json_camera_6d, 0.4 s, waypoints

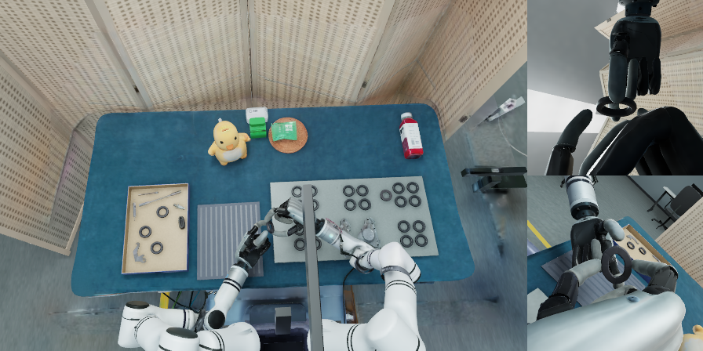R 23 160 1170, -87 45 19, -48 -84 -25, 37, tips 23 97 116, 18 129 142, -2 80 88, -16 86 79, -35 85 78. L 11 167 1171, 50 -78 -38, 14 -36 92, 54, tips -8 84 128, 4 128 154, 10 74 84, 22 85 73, 39 88 65. Camera 1342, 0 -36 -93
{"right": {"position": [0.023, 0.160, 1.170], "rotation": [-0.047, 0.311, -0.949, -0.484, -0.838, -0.251], "gripper": 0.037, "thumb": [0.023, 0.097, 0.116], "index": [0.018, 0.129, 0.142], "middle": [-0.002, 0.080, 0.088], "ring": [-0.016, 0.086, 0.079], "little": [-0.035, 0.085, 0.078]}, "left": {"position": [0.011, 0.167, 1.171], "rotation": [0.853, 0.518, 0.069, 0.145, -0.361, 0.921], "gripper": 0.054, "thumb": [-0.008, 0.084, 0.128], "index": [0.004, 0.128, 0.154], "middle": [0.010, 0.074, 0.084], "ring": [0.022, 0.085, 0.073], "little": [0.039, 0.088, 0.065]}}

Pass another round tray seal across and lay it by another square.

{"right": {"position": [0.049, 0.148, 1.162], "rotation": [-0.049, 0.312, -0.949, -0.485, -0.838, -0.251], "gripper": 0.034, "thumb": [0.023, 0.097, 0.116], "index": [0.018, 0.129, 0.142], "middle": [-0.002, 0.080, 0.088], "ring": [-0.016, 0.086, 0.079], "little": [-0.035, 0.085, 0.078]}, "left": {"position": [-0.006, 0.174, 1.178], "rotation": [0.853, 0.516, 0.074, 0.140, -0.362, 0.922], "gripper": 0.061, "thumb": [-0.008, 0.085, 0.128], "index": [0.004, 0.127, 0.154], "middle": [0.010, 0.074, 0.084], "ring": [0.022, 0.085, 0.073], "little": [0.039, 0.088, 0.065]}}
